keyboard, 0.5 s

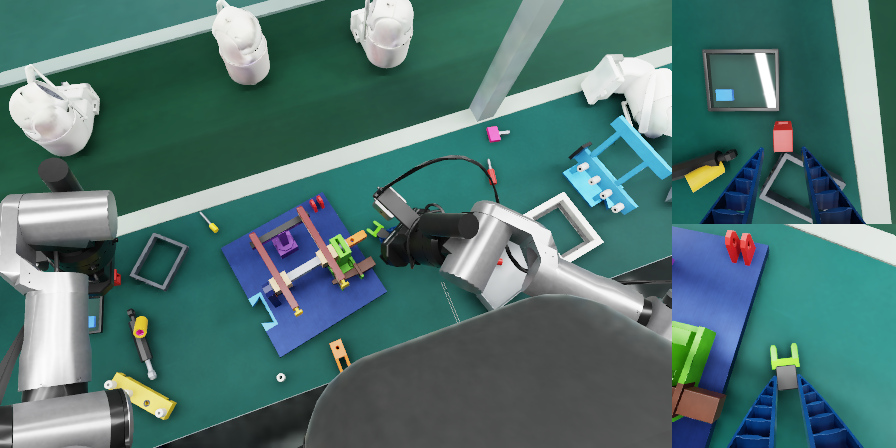R 102 860 278, -38 86 33, 66 0 75, 19. L -412 814 194, -25 97 -4, -15 0 99, 38. Camera 878, 0 94 33, 100 0 0

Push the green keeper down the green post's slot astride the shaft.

R> r19 x19 L> x1
